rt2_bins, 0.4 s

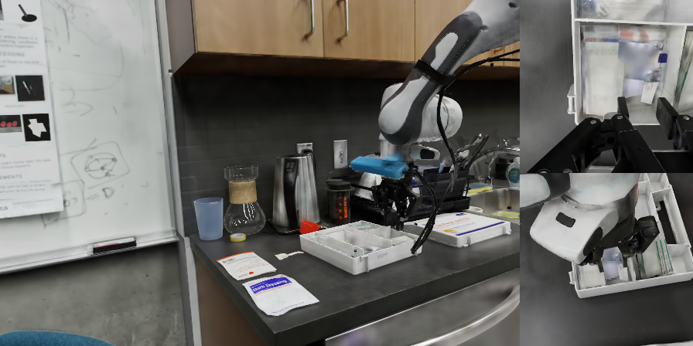R 504 23 67, 8 1 -100, 99 12 8, 34. Camera -125 646 317, 92 -38 -12, -39 -92 -6

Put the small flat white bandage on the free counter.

0 118 127 121 127 135 127 157
